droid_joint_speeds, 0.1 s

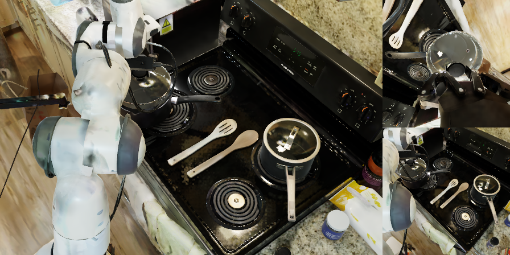R joints 23 17 18 -93 -7 119 5, 546 430 201, 13 10 -99, -62 79 0, 55. Camera -61 -396 1181, 45 43 -78, 69 -72 0

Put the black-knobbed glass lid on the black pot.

[-0.01, 0.02, 0.00, -0.04, -0.01, 0.05, 0.01, 0.83]
